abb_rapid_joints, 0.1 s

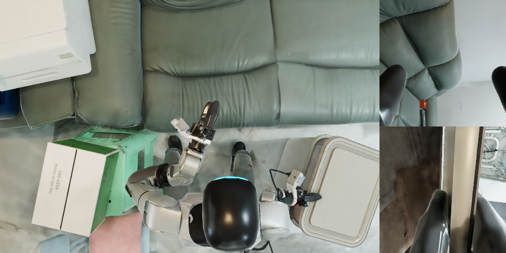R joints 13 1 -19 17 -20 32 -55, -25 -350 643, 0 -96 -29, -8 -29 95, 15. L joints -29 27 -55 -45 -76 -45 47, 275 24 935, 94 -32 -8, 1 -20 98, 77. Camera 250 31 1895, -4 5 -100, 3 -100 -6
T_ROB_R: MoveAbsJ [13.1,0.5,-19.0,17.1,-20.3,32.3,-54.5], vmax, fine, tool0;
T_ROB_R: g_MoveTo 14.6;
T_ROB_L: MoveAbsJ [-29.3,27.1,-55.2,-44.6,-75.8,-44.7,47.1], vmax, fine, tool0;
T_ROB_L: g_MoveTo 76.8;

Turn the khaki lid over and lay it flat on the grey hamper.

T_ROB_R: MoveAbsJ [10.4,-0.4,-20.4,24.6,-19.1,27.8,-56.2], vmax, fine, tool0;
T_ROB_R: g_MoveTo 0.0;
T_ROB_L: g_MoveTo 77.7;
